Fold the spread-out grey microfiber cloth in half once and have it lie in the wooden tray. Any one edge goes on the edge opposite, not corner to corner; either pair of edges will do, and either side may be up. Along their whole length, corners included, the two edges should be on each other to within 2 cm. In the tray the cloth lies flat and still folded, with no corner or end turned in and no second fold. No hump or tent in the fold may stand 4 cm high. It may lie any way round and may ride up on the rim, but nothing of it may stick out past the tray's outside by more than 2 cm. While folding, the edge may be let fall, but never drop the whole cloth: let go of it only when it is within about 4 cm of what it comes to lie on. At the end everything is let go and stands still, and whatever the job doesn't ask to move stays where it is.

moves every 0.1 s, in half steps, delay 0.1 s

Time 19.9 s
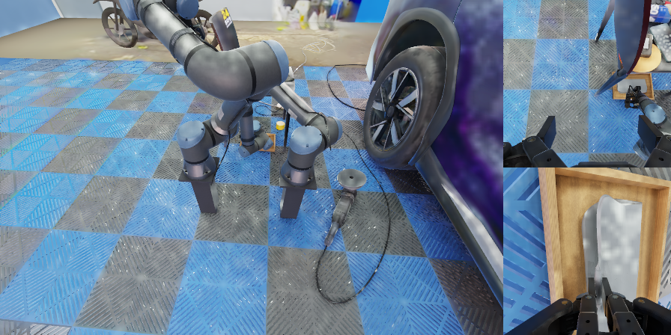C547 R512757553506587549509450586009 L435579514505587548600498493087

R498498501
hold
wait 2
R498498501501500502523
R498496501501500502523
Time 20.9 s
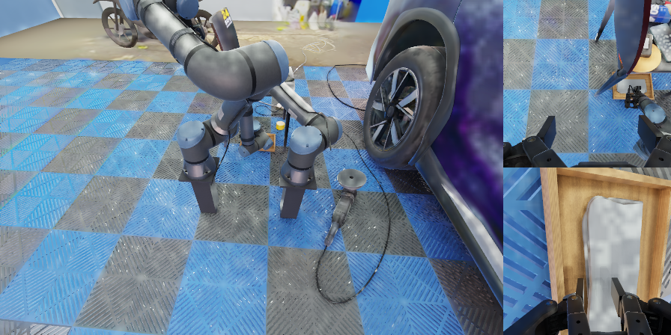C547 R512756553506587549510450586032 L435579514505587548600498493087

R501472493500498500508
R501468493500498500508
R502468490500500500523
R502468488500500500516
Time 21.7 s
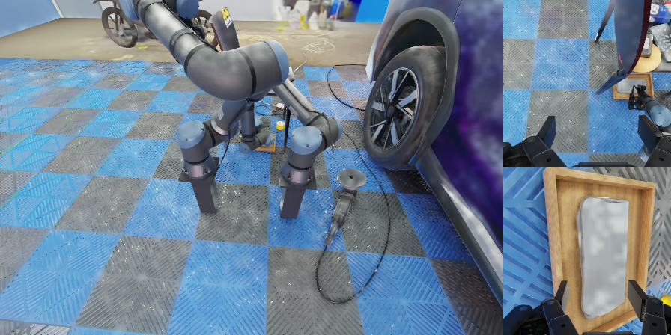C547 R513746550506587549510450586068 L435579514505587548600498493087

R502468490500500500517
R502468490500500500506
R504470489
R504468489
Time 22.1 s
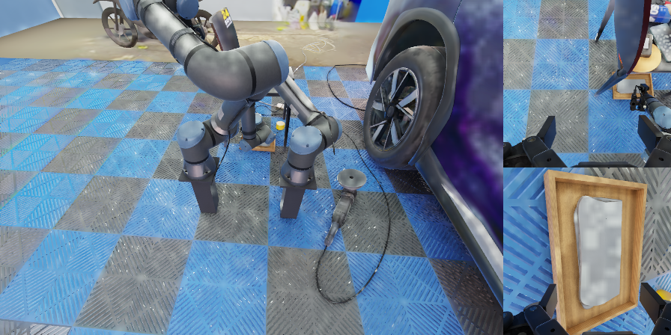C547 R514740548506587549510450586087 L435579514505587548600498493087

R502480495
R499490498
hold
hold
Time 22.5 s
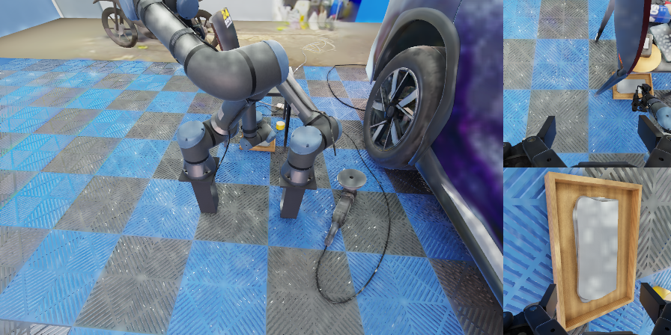C547 R514737547506587549510450586087 L435579514505587548600498493087

hold
hold
hold
hold
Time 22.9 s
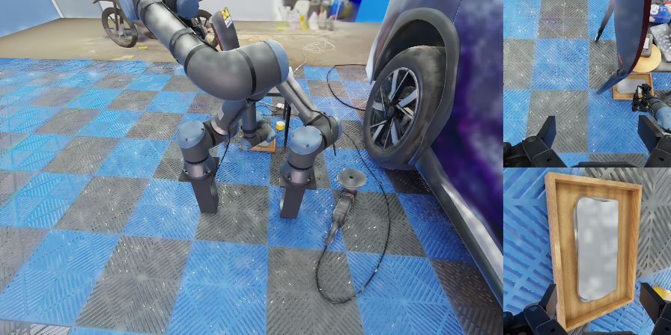C547 R514737547506587549510450586087 L435579514505587548600498493087

hold
hold
hold
hold
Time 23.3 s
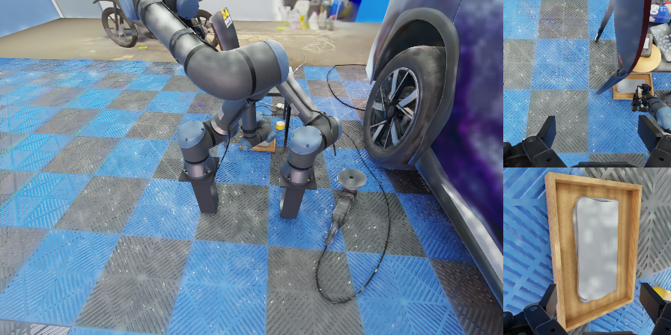C547 R514737547506587549510450586087 L435579514505587548600498493087

hold
hold
hold
hold
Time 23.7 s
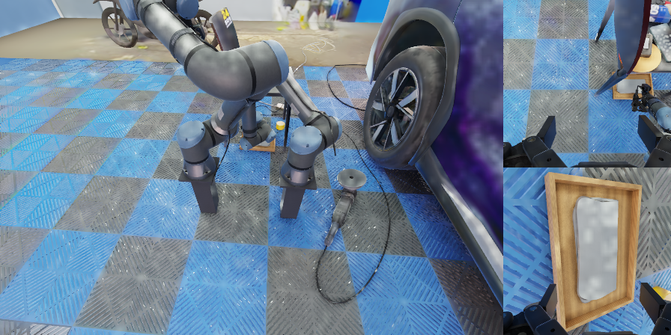C547 R514737547506587549510450586087 L435579514505587548600498493087

done
